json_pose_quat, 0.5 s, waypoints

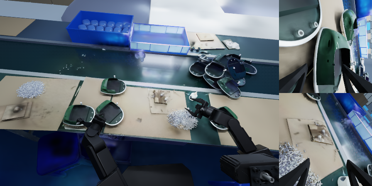R 457 -147 126, 71 59 -38, 69 -47 56, 64. L 410 392 53, 84 -13 -53, 44 -42 80, 64. Camera 91 206 775, 57 -6 -82, -5 -100 5
{"right": {"position": [0.457, -0.147, 0.126], "rotation": [0.013, -0.649, -0.517, -0.558], "gripper": 0.064}, "left": {"position": [0.410, 0.392, 0.053], "rotation": [0.307, 0.753, 0.445, 0.376], "gripper": 0.064}}

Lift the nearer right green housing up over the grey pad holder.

{"right": {"position": [0.456, -0.148, 0.125], "rotation": [0.015, -0.650, -0.518, -0.555], "gripper": 0.065}, "left": {"position": [0.417, 0.391, 0.047], "rotation": [0.303, 0.756, 0.443, 0.375], "gripper": 0.065}}
